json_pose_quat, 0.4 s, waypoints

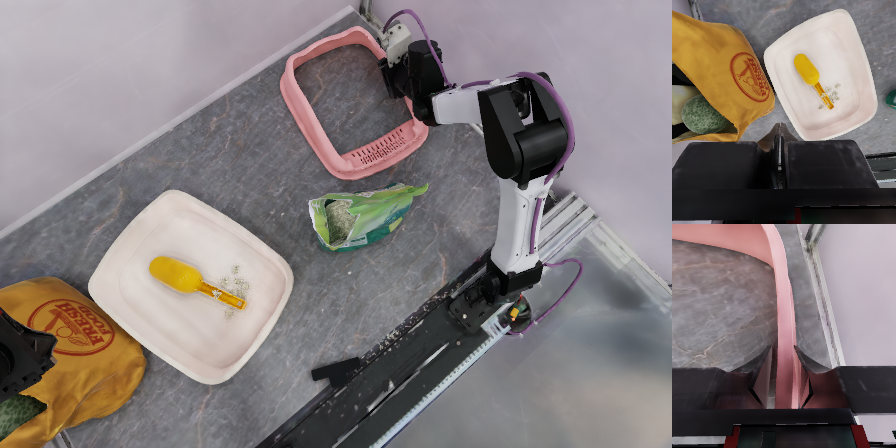R 536 -481 27, 85 -24 -47, -15 -97 21, 29. L 362 296 330, 58 -5 -81, -13 -99 -3, 0. Camera 147 -2 801, 21 -16 -96, -62 -78 0
{"right": {"position": [0.536, -0.481, 0.027], "rotation": [0.130, 0.857, -0.012, 0.498], "gripper": 0.029}, "left": {"position": [0.362, 0.296, 0.330], "rotation": [0.006, 0.949, -0.068, 0.308], "gripper": 0.000}}

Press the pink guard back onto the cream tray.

{"right": {"position": [0.538, -0.482, 0.031], "rotation": [0.130, 0.857, -0.008, 0.499], "gripper": 0.000}, "left": {"position": [0.361, 0.296, 0.330], "rotation": [0.004, 0.949, -0.066, 0.307]}}
